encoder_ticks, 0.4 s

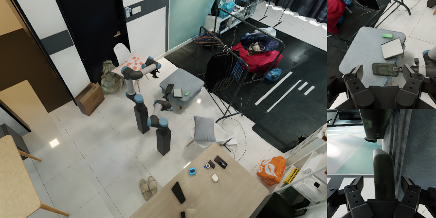R joints -141 18 42 -240 -102 90, 602 339 388, 89 45 0, 0 0 -100, 66. L joints -170 -89 100 40 113 -115, 443 365 870, 63 -29 -72, -74 -52 -43, 70. Camera -817 -1176 2728, 39 45 -80, 75 -66 0
439,2258,2526,-688,891,3070,66,113,1039,3188,2504,3336,743,70

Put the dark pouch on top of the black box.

435,2263,2510,-678,894,3070,66,113,1039,3188,2504,3336,743,70
